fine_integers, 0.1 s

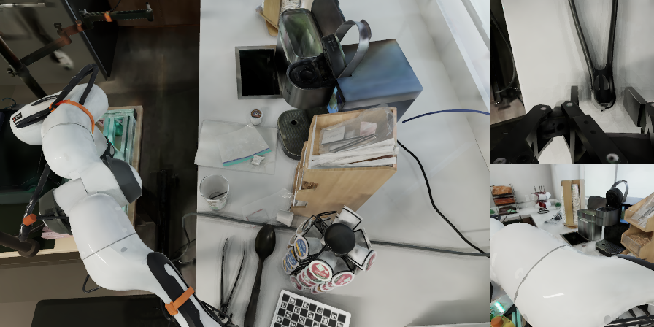R 412 -550 19, 18 56 -81, 95 -32 -1, 50. Camera 473 -572 1002, 4 45 -89, 100 -8 0
41199,-54981,1867,-21756,-15653,-7070,4991

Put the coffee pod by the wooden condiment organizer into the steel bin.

41125,-55042,1918,-21770,-15698,-7024,5024
